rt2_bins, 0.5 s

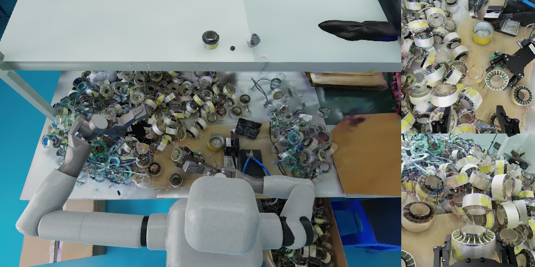R 353 140 88, 53 80 -28, 82 -41 39, 66. L 397 252 243, 23 -61 -76, -94 -35 -1, 70. Camera -26 52 1165, 42 -2 -91, 0 -100 2

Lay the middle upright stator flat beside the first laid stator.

0 79 104 122 179 156 115 51 128 128 128 128 128 128 0
